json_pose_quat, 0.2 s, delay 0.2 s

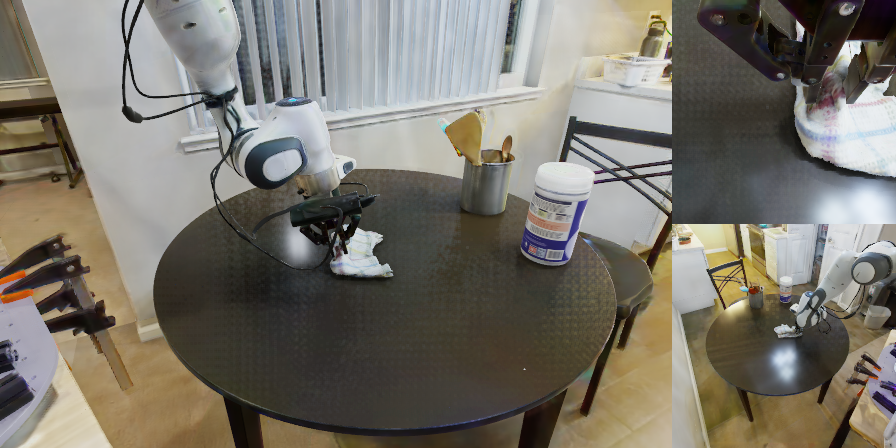R 659 -77 49, 23 -6 -97, 69 -69 21, 22. Camera 127 -597 506, 63 62 -47, 69 -72 -3
{"arm": {"position": [0.659, -0.077, 0.049], "rotation": [0.075, 0.914, 0.387, 0.096], "gripper": 0.022}}

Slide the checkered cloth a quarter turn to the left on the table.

{"arm": {"position": [0.680, 0.052, 0.047], "rotation": [0.069, 0.881, 0.461, 0.082], "gripper": 0.000}}
